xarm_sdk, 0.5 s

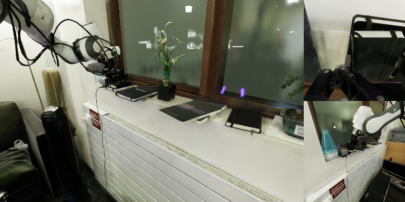R 750 286 33, 45 5 -89, -10 99 0, 76. Camera 191 -484 264, 69 63 -35, 67 -74 -2
arm.set_servo_cartesian([750.2, 286.4, 33.1, 179.8, 26.9, -174.3])
arm.set_gripper_position(737)

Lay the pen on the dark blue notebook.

arm.set_servo_cartesian([731.1, 276.7, 66.8, 179.9, 26.8, -174.3])
arm.set_gripper_position(799)
